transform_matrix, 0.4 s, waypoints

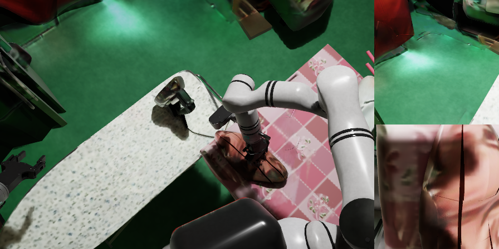R 210 -265 100, -42 -17 -89, 37 -93 0, 26. L 451 336 235, 59 -39 -70, -59 -80 -5, 51. Camera 119 26 1038, 29 -13 -95, -41 -91 0
right matrix: 0.827 0.375 -0.420 0.210 0.335 -0.927 -0.168 -0.265 -0.452 -0.001 -0.892 0.100; gripper: 0.026
left matrix: 0.548 -0.593 0.590 0.451 -0.447 -0.804 -0.393 0.336 0.708 -0.048 -0.705 0.235; gripper: 0.051

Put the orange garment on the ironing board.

right matrix: 0.816 0.375 -0.440 0.204 0.330 -0.927 -0.179 -0.266 -0.475 0.001 -0.880 0.118; gripper: 0.000
left matrix: 0.517 -0.682 0.517 0.431 -0.536 -0.729 -0.425 0.336 0.667 -0.057 -0.742 0.223
